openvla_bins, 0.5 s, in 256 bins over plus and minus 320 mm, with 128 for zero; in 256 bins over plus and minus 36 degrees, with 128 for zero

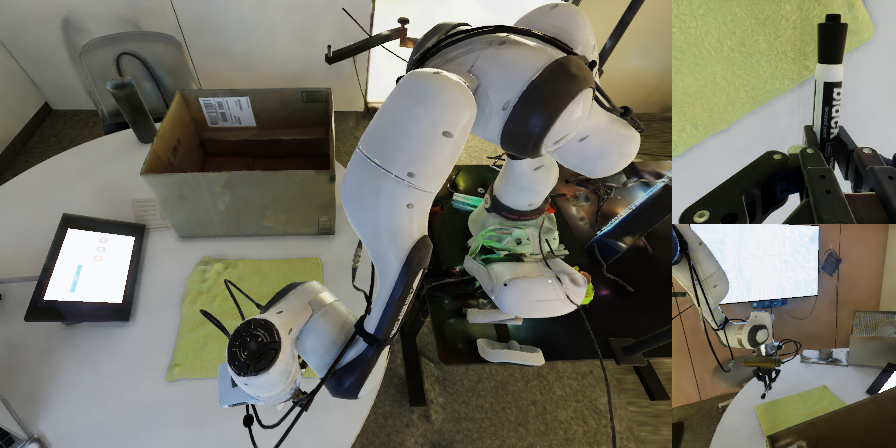R -101 343 689, 0 57 82, 84 44 -30, 17. Camera 812, 0 -60 -80

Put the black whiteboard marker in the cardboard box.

116 73 126 129 187 211 1
